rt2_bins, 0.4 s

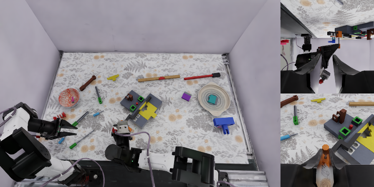R 237 109 114, 98 15 -15, 15 -99 -1, 11. L 187 332 131, 1 -64 -77, 100 2 -1, 23. Camera -5 10 909, 46 2 -89, 2 -100 0

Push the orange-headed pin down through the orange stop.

0 128 128 128 128 128 128 255 128 128 128 128 128 128 193
